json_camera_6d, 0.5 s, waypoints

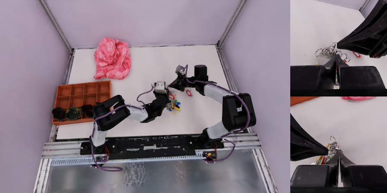R 156 -69 975, -90 -8 43, 29 -84 46, 3. L 133 -37 964, 34 -76 56, 89 7 -44, 2. Camera 947, 0 -47 -89
{"right": {"position": [0.156, -0.069, 0.975], "rotation": [-0.330, -0.537, -0.777, 0.294, -0.840, 0.456], "gripper": 0.003}, "left": {"position": [0.133, -0.037, 0.964], "rotation": [-0.298, -0.648, -0.701, 0.893, 0.069, -0.444], "gripper": 0.002}}

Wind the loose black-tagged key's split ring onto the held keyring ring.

{"right": {"position": [0.156, -0.066, 0.974], "rotation": [-0.329, -0.541, -0.774, 0.295, -0.837, 0.460], "gripper": 0.000}, "left": {"position": [0.133, -0.021, 0.962], "rotation": [-0.214, -0.639, -0.739, 0.922, 0.117, -0.369], "gripper": 0.000}}
